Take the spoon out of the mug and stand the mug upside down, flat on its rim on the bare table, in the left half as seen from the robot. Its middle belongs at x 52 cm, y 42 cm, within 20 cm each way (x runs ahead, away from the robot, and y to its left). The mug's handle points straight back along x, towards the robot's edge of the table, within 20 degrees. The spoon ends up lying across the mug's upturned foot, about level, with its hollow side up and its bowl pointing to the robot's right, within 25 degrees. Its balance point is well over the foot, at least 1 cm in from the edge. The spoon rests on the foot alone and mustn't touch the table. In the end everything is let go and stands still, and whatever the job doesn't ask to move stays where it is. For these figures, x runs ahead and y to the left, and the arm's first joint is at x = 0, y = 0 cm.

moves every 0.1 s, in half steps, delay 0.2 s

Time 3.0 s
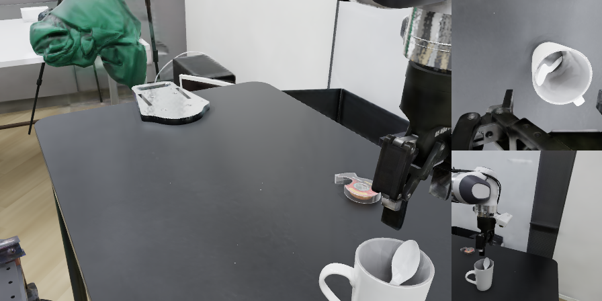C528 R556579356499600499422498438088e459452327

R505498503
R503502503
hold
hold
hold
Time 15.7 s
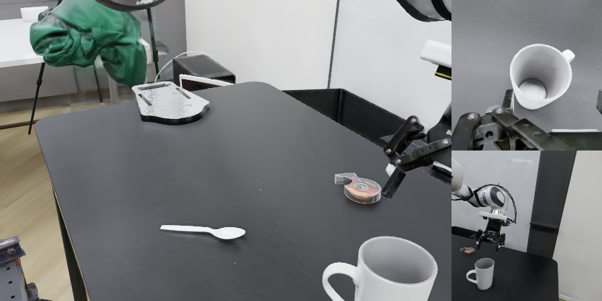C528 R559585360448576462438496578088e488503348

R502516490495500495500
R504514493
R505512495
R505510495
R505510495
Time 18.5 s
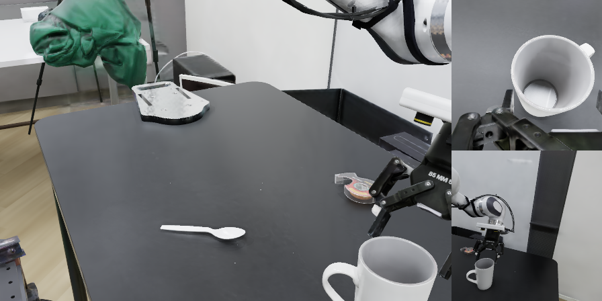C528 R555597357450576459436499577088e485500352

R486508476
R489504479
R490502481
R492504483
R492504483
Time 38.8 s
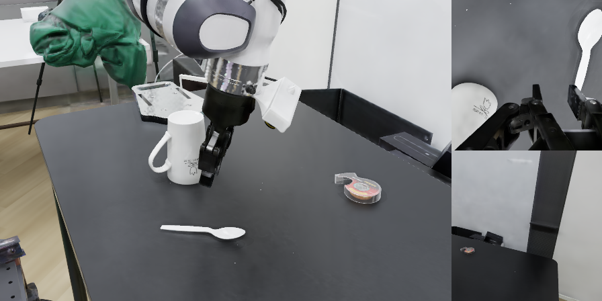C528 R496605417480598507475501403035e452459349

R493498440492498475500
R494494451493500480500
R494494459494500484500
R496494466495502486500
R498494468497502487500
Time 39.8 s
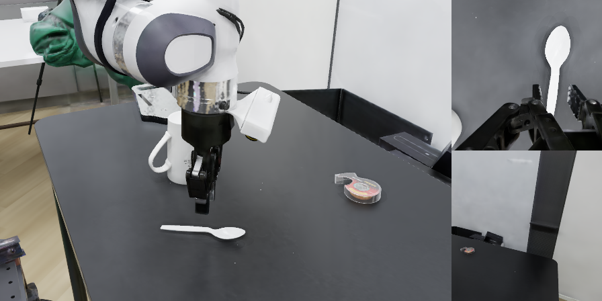C528 R495610407497600500479499402035e447457350

R502490486500504494500
R500490485500504494500
R500490485499504496500
R500490485499504496500
R499490487
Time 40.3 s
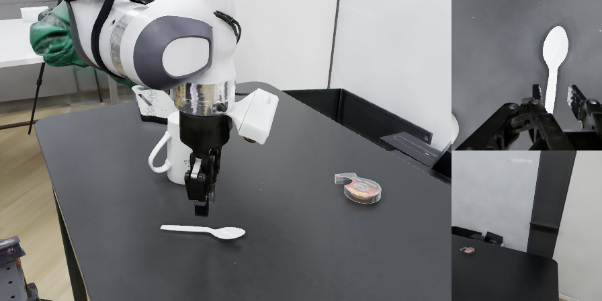C528 R495610406498600500479500402035e447457350

R498488491
R497488495
R497492497
R498496500
hold
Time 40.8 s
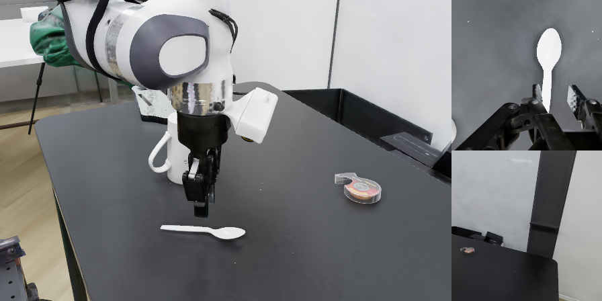C528 R495609405500600500478500403035e446456349

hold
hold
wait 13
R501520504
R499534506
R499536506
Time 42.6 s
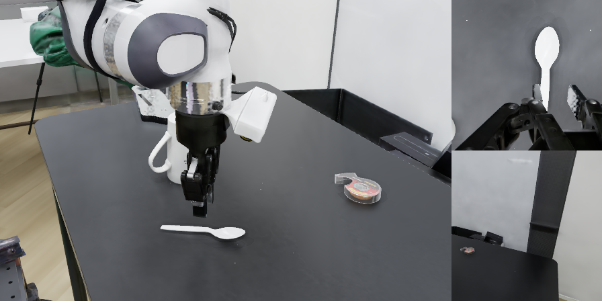C528 R494609404499600500478499403035e446456349

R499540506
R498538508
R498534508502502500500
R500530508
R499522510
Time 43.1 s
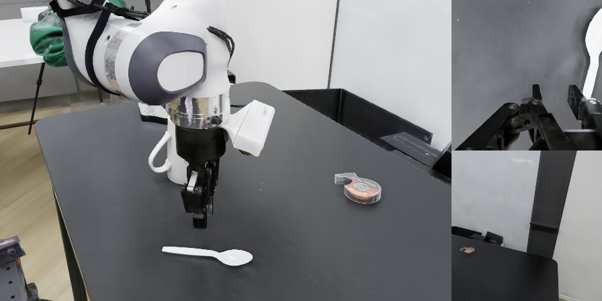C528 R494616404500600498479498402035e447459353

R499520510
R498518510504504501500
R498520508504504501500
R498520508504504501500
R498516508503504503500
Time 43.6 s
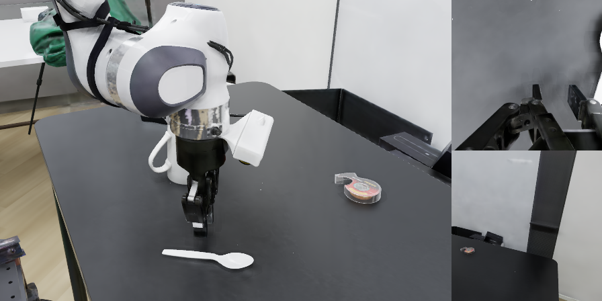C528 R494620404501600498479498402035e449462355

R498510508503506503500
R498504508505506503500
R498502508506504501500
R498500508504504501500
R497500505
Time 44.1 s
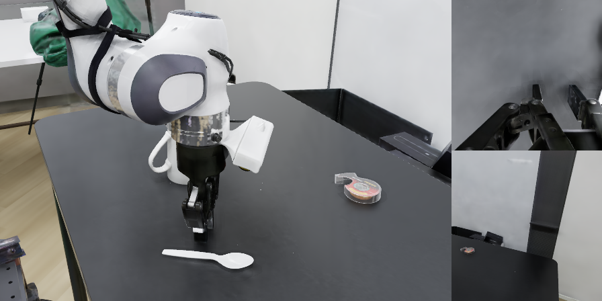C528 R494622404500600498478498402035e449463356

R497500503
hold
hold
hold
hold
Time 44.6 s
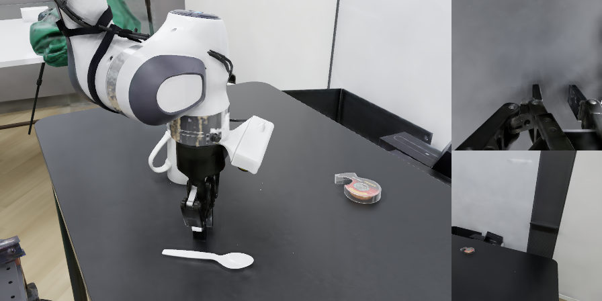C528 R494622405500600499476499403035e450463356

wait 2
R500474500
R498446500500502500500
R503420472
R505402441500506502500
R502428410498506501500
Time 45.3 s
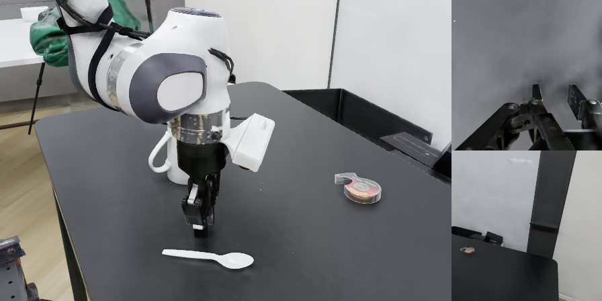C528 R495619406501600501476501403035e449462354

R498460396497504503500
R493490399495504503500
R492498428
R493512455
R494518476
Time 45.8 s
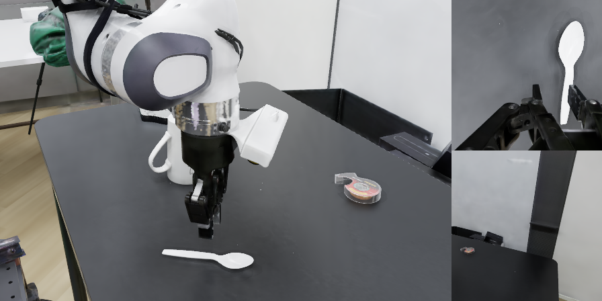C528 R497613392500600500472499404035e448456347

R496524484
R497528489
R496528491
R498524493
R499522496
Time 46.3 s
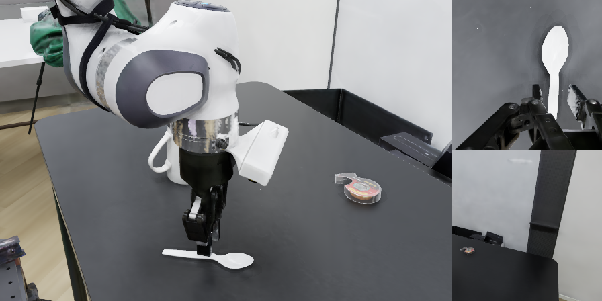C528 R497617389500600499472499404035e450457348

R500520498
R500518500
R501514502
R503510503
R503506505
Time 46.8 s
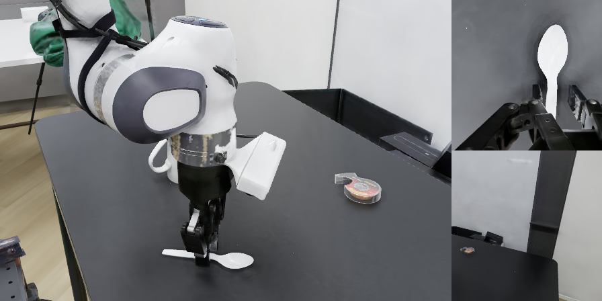C528 R496621388500600499472499404035e452459350

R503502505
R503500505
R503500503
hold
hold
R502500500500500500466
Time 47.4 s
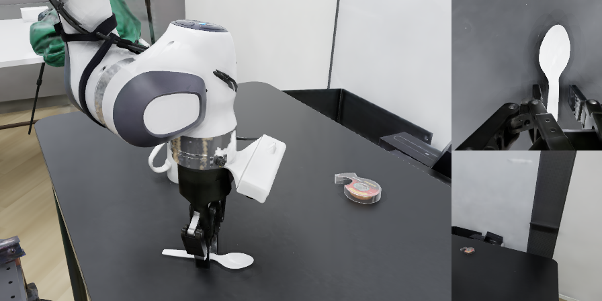C528 R496621389500600499472499404035e452460350

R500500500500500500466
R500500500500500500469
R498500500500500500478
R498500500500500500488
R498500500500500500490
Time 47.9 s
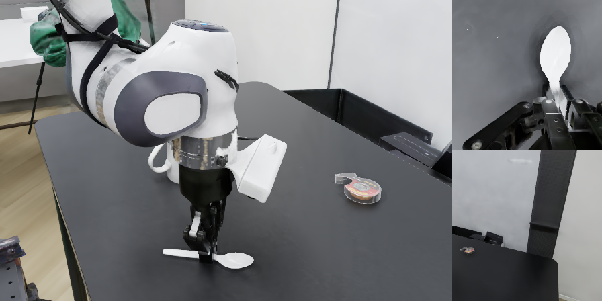C528 R497621389500600499472499404011e452460350

R498500500500500500490
R500472502500500500490
R499444506
R493410529500512500491
R485380550500524502491
R477366573498534501491
R470364583498540501491
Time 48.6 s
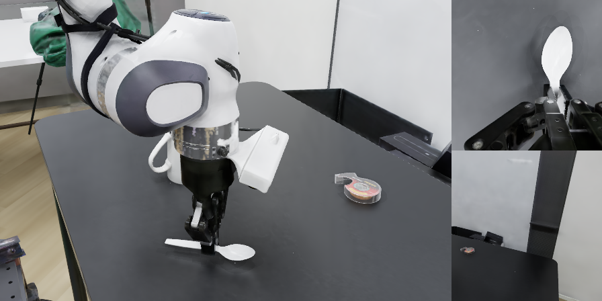C528 R497615393500600501468501405010e449457348

R469372587496542501491
R472382586496544501491
R477396589494544499491
R481404592494544499491
R483424589494542499491
